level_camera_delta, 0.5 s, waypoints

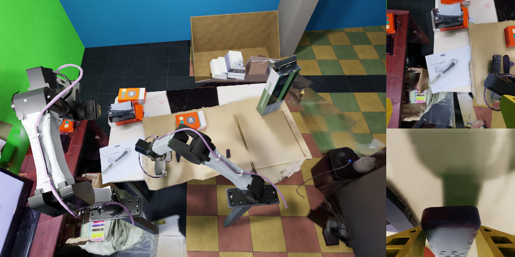R -176 1073 457, 4 94 34, -100 4 0, 40. L -405 624 431, -7 88 48, 99 2 11, 93. Camera 1136, -2 86 50, 100 2 0

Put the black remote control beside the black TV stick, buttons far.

R487524502501493503496 L500500500
